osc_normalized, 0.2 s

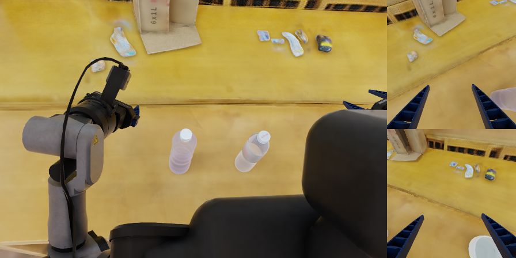R 440 -400 250, 74 34 -58, 40 -92 -2, 101. L 413 285 254, 70 -26 -67, -40 -91 -6, 72. Camera 0 206 958, 43 -13 -89, -6 -99 12

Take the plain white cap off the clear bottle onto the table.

[0.000, 0.000, 0.000, 0.000, 0.000, 0.000, -1.00, -0.045, -0.082, 0.032, 0.064, 0.038, -0.100, -0.22]
